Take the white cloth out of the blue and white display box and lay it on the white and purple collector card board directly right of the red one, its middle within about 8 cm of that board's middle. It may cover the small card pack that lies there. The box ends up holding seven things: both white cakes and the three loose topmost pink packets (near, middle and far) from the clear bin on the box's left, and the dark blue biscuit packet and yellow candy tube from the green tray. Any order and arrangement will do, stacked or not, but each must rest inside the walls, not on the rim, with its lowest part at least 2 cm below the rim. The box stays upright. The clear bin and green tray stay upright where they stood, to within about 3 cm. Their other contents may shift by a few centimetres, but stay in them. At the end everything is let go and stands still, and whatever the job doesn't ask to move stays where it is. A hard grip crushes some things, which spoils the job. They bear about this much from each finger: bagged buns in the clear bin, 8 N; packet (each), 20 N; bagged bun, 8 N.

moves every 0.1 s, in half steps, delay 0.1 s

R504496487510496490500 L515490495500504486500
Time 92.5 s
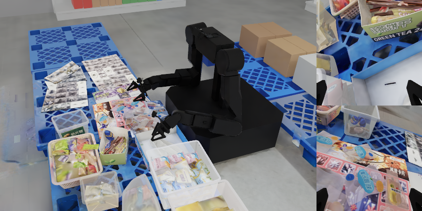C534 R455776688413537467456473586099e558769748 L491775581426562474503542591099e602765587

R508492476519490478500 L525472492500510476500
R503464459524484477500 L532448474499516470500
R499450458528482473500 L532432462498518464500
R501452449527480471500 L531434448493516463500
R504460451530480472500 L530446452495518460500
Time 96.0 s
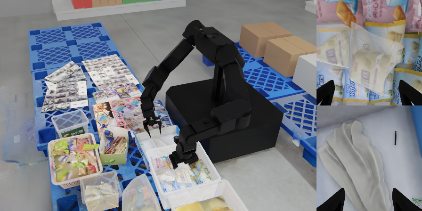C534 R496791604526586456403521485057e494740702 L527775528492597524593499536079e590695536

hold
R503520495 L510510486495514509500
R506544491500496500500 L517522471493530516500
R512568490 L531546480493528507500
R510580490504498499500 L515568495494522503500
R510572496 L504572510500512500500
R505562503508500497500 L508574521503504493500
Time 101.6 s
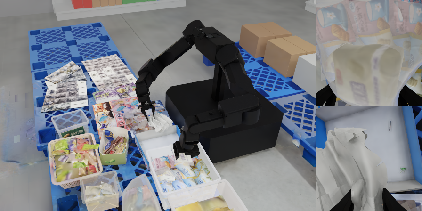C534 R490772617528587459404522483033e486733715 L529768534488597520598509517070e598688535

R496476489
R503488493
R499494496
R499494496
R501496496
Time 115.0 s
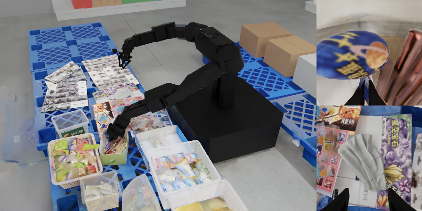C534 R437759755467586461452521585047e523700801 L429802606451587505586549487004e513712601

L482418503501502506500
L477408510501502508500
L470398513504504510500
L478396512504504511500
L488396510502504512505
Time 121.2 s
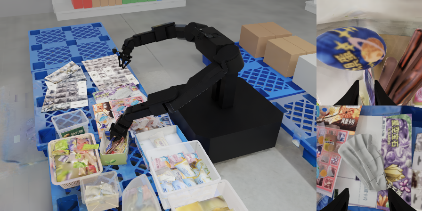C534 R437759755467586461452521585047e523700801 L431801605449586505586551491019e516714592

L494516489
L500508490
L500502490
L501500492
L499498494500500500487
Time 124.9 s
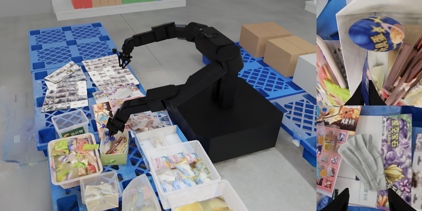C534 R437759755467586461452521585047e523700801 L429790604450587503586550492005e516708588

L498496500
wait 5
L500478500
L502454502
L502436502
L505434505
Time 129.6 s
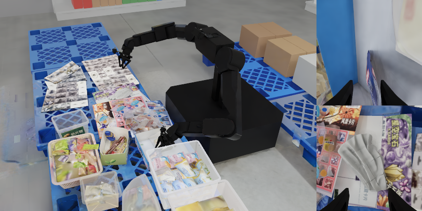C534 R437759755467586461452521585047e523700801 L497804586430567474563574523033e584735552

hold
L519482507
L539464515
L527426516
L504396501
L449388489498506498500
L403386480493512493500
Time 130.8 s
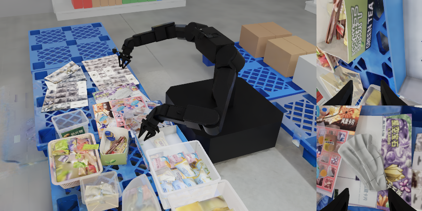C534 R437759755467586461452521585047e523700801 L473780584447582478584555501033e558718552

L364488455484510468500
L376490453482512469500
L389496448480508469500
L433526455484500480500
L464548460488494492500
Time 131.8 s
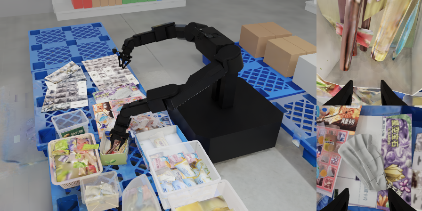C534 R437759755467586461452521585047e523700801 L441790575470591473595527483033e517704585

L495494497
L497494496
L497494494
L499496496
hold
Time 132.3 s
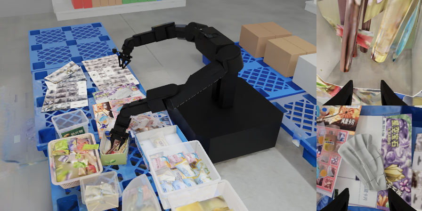C534 R437759755467586461452521585047e523700801 L441790575470591473595526483033e516704586

hold
L501520496
L503540493500502498500
L506546491497502494500
L513552496499502494500
L511532494
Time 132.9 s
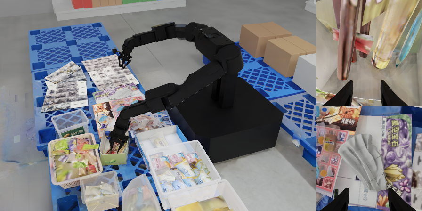C534 R437759755467586461452521585047e523700801 L439795575469592474594526480033e514706590

L508512490
L503502493
L501500496
L501500496
L501502496
hold
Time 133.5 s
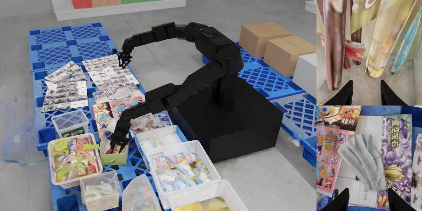C534 R437759755467586461452521585047e523700801 L441798574470592474595525480033e514708593

hold
hold
L506510499500496498500
L510518498502492498500
L508526499500494502500
L504530499499496506500
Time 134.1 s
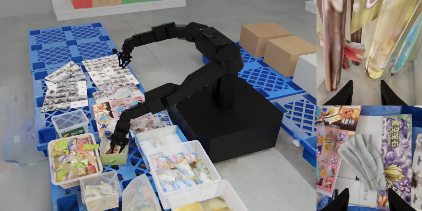C534 R437759755467586461452521585047e523700801 L440799574470591473595526482033e513709595

L504530501499498506500
L506528499501496506500
L509532503501496506500
L513536502501498504500
L517532507
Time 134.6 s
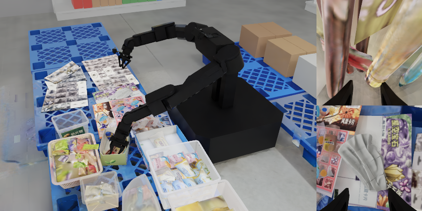C534 R437759755467586461452521585047e523700801 L437802573462587469592533481033e514712596

L521526504503498495500
L518524509505498495500
L517524507505498495500
L521522504503498495495
L523522502503498495495
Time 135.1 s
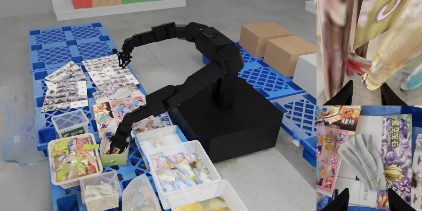C534 R437759755467586461452521585047e523700801 L438803573462587469592534481032e514712596

L519520505506500497492
L513516504504498497492
L511514504504500497492
L512514508504500497492
L512514510504500497492
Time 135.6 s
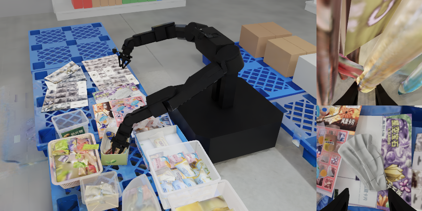C534 R437759755467586461452521585047e523700801 L439804573462587469592534481019e515713595

L513516506504500497492
L513516504506500497493
L515516503505500495495
L515516503503498495495
L513516506504498497506
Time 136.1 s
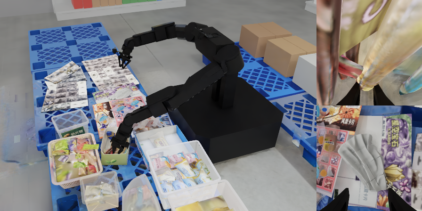C534 R437759755467586461452521585047e523700801 L439803573462587469592534481015e515713594

L512516510
L513516504
L513516502
L513516502
L513514504
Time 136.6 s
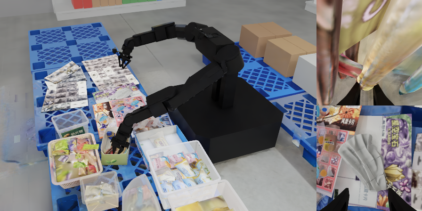C534 R437759755467586461452521585047e523700801 L439803573462587469592534482015e515713594

L511514504501500496514
L511516502501500496512
L507512503500500498506
hold
hold
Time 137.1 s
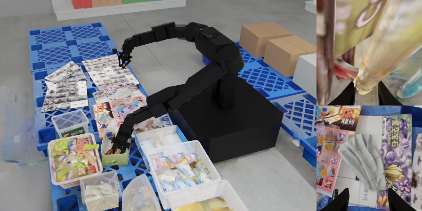C534 R437759755467586461452521585047e523700801 L440805574463588471593533483027e515714594

L501502504
L498496502
L494488503
L490480504
L488470500
L486460498
L484448499
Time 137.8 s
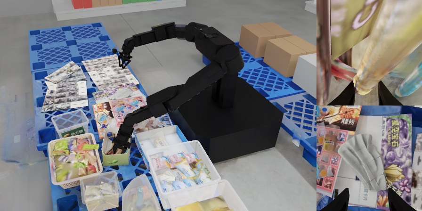C534 R437759755467586461452521585047e523700801 L442805574466589469594530483027e515713594

L478430500502502502500
L474418503506502497500
L464408502504502499500
L457404499502502502500
L465430498
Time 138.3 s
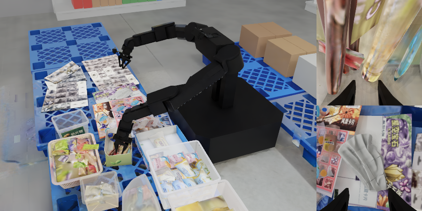C534 R437759755467586461452521585047e523700801 L445798575475593473596522484027e516709588

L467450496499502508500
L473464499499502508500
L473464497499502508500
L475466496499502506500
L475464494497500507500
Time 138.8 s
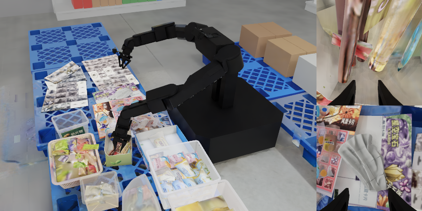C534 R437759755467586461452521585047e523700801 L444795576475593474596521484027e515705588

L477468496499500506500
L484478501
L494492501
hold
hold
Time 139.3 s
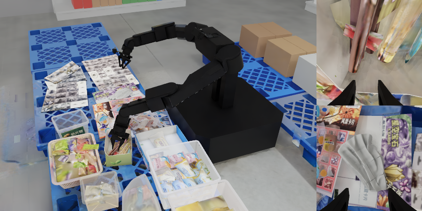C534 R437759755467586461452521585047e523700801 L441791575473592473596524484027e515703587

L515504516509510492500
L530508531520520486500
L540508534521528482500
L546508529521532480500
L530518521514524487500
L517528513507514493500
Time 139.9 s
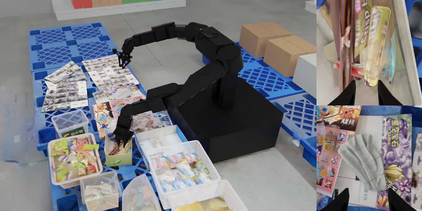C534 R437759755467586461452521585047e523700801 L449794584483598498594516470027e516702584

L509538506501506496500
L502542500
L507538505
L511524502
L505508495
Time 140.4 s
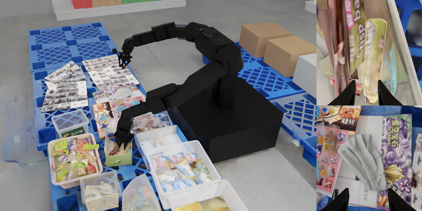C534 R437759755467586461452521585047e523700801 L449799587484599501593516466027e515704588

L503504493
L503504493
L503504493
L501504496
L502504500
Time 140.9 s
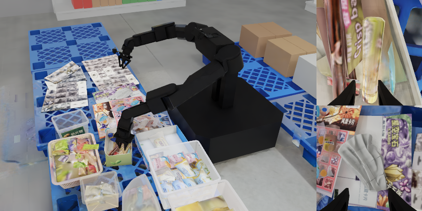C534 R437759755467586461452521585047e523700801 L449799586484599500593515466027e515705588

L502504502
L501504506
L501504506
L501504504
L502502502
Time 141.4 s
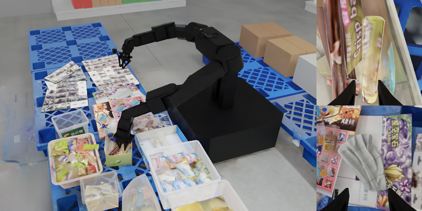C534 R437759755467586461452521585047e523700801 L449800586484599500593515465027e515705588

hold
hold
hold
L504506499502500498500
L506514499501500496500
L503522495
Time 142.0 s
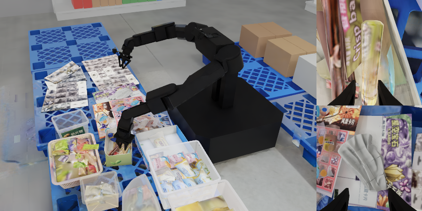C534 R437759755467586461452521585047e523700801 L450800586485599502593515465027e515705589

L500524500
L498522500
L500526498
L504520497
L508514497
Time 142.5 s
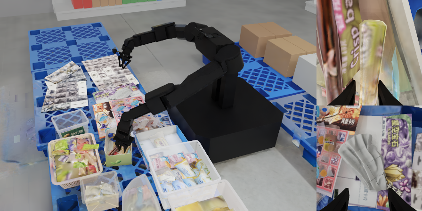C534 R437759755467586461452521585047e523700801 L449804586485599502592514465027e513708595

L508510499
L508510499
L508510499500500498495
L508510499500500498495
L508510501500500498492
L506506501500500498492
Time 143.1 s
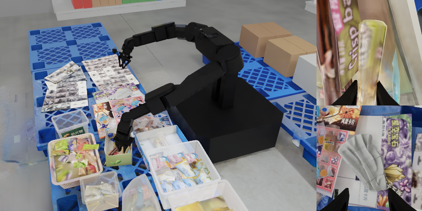C534 R437759755467586461452521585047e523700801 L449805586485599501593514465022e513709597

L506506501500500498492
L504506501500500498495
L504506501500500498495
L504506501500500500506
L504504501
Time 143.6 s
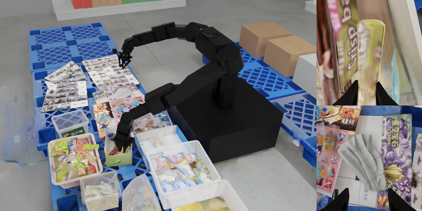C534 R437759755467586461452521585047e523700801 L449805586486599500593514465021e513709597

L505504503
L505502503
L505502503
L505502503
L505502503
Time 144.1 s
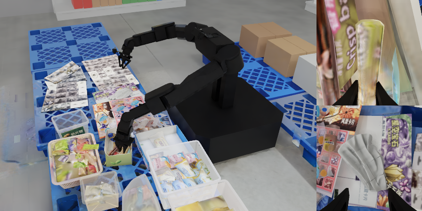C534 R437759755467586461452521585047e523700801 L449805585485599499593513465020e513709597

L505502503
L505502503
L505502503
L505502503
L505502503
L505502503
L505502503
L505502503
L503496504
L501488504
L499480504
L494472503
L487462504
L478450504
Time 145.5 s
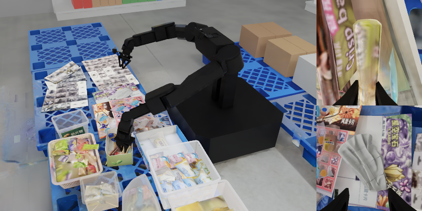C534 R437759755467586461452521585047e523700801 L451805586488599498593511465020e513708595

L474438505
L472430503503500506500
L465414500503500508500
L465408500503500508500
L476394500504502510500
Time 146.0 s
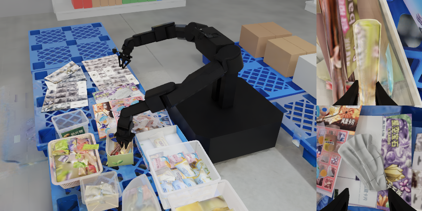C534 R437759755467586461452521585047e523700801 L452797587491600499593508465020e515704589

L484382501502502510500
L519404517501480508500
L549434536499460506500
L578470561507456505500
L601502564508450501500
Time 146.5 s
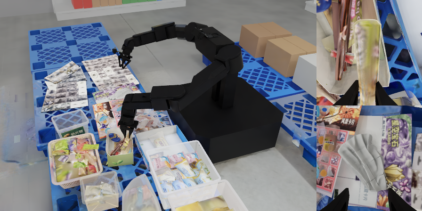C534 R437759755467586461452521585047e523700801 L460781589491599490599508487020e525701572

L600506547502448502500
L590498529495452505500
L567512537501468506500e551520469
L545532537503484508500e528510485
L525560516499494504500
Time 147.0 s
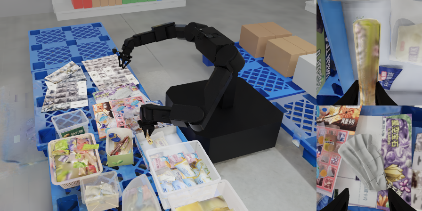C534 R437759755467586461452521585047e523700801 L485791601498599489595505531020e546724562

L515580503
L508574501
L493554495
L480528500
L479516496
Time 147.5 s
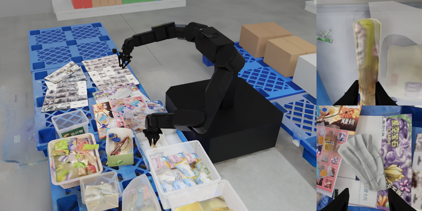C534 R437759755467586461452521585047e523700801 L491809603497599489595506531020e548731564

L483504493
L485500495
L485500495
L485498495
L485498495
L485498495
L485498495
L485498495
L485498495
L484498493
L485498495
L485498495
L485498495
L491498497498498502514
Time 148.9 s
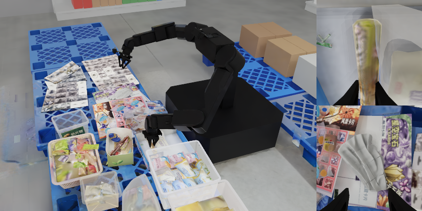C534 R437759755467586461452521585047e523700801 L490810603497599489595506531019e548731565

L498500500498498502511
L496470501498498502505
L486434498
L463400496502506514495
L450384480501508520495
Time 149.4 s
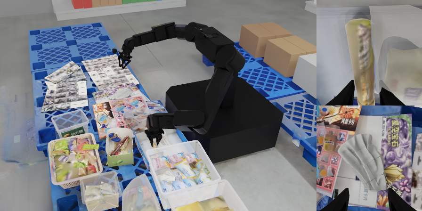C534 R437759755467586461452521585047e523700801 L495809605501599488595503530029e549731564

L418380460504514532492
L400394453503522542492
L401436444501520540492
L405466446503520538492
L428488458503512526493
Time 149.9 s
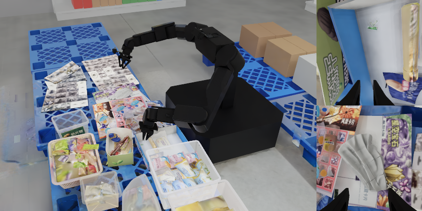C534 R437759755467586461452521585047e523700801 L478793598472596495595528512014e549722558

L444496459499502516495
L454502471498500511495
L462506480
L460508491497498507500
L460508495499498506500
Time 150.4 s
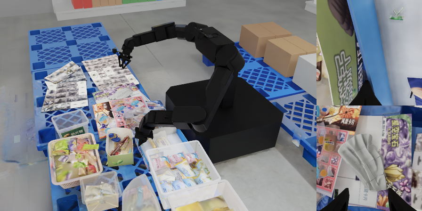C534 R437759755467586461452521585047e523700801 L471799592465594497593535508000e547722559

L464508494
L461506489
L456494492
L452484494
L450478495
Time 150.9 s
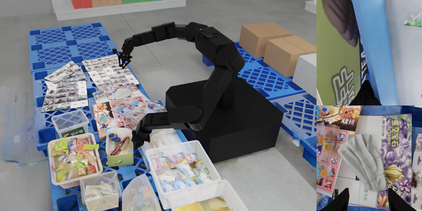C534 R437759755467586461452521585047e523700801 L467805593465593497593536509000e543723564

L446472493497500505500
L441468490497500507500
L441466490497498509500
L453468488497496509500
L462466490497498509500
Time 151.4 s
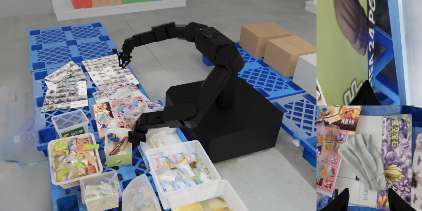C534 R437759755467586461452521585047e523700801 L462806593466594497594534508000e537722568

L466466492499500506500
L466466492499500506500
L466466492497498509500
L466466492497498509500
L473470497499500506500
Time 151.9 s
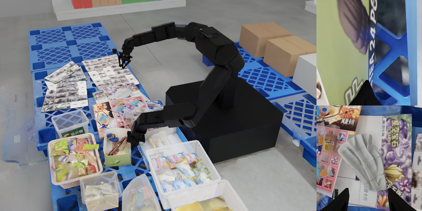C534 R437759755467586461452521585047e523700801 L460805592465594496593535508000e536722568

L482480499
L492492501
hold
hold
L512486500
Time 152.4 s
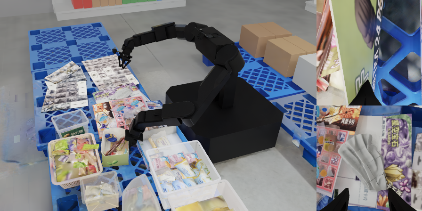C534 R437759755467586461452521585047e523700801 L457803592463593496593537508000e536720568

L522470498
L531448503
L536436488
L539428481507486503500
L539420481509470506500
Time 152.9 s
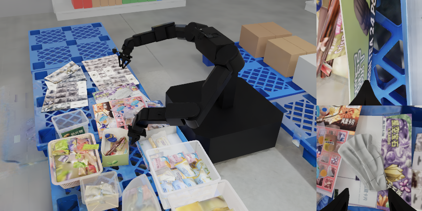C534 R437759755467586461452521585047e523700801 L463793591465593494593536511000e542719562

L544428482512458508540
L558448486515452503540
L562460483514452502540
L555456478515452505540
L554458470514452508535e570522480
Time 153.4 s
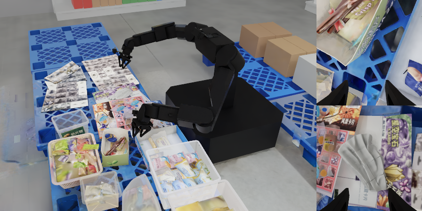C534 R437759755467586461452521585047e523700801 L471775584464592486575538554053e556721553

L557468466513452504519
L558482461515450503505
L555484454513450506500
L560494447513450502500e559494477
L557500441513450502500e555484476
